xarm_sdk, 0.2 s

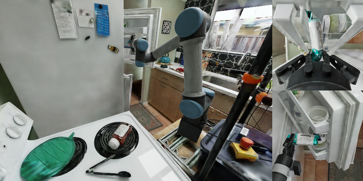R 672 -18 469, 88 -48 0, 0 0 -100, 34. Camera -79 753 518, 58 -68 -44, -75 -67 5
arm.set_servo_cartesian([672.5, -17.9, 469.5, -90.2, -0.2, -118.4])
arm.set_gripper_position(336)

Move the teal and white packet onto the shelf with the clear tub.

arm.set_servo_cartesian([661.9, -2.7, 471.4, -90.0, 0.1, -116.6])
arm.set_gripper_position(2)
